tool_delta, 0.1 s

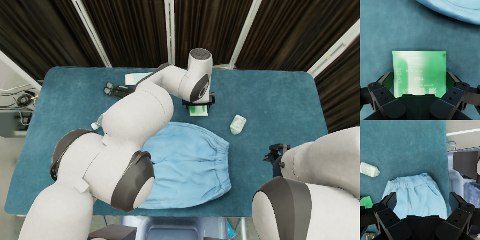R 243 553 50, -2 100 1, -15 0 -99, 85. L 96 854 397, 7 99 -13, -100 6 -3, 85. Camera 865, 1 93 36, 100 -1 0

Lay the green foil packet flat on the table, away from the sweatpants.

L498499503494501499499
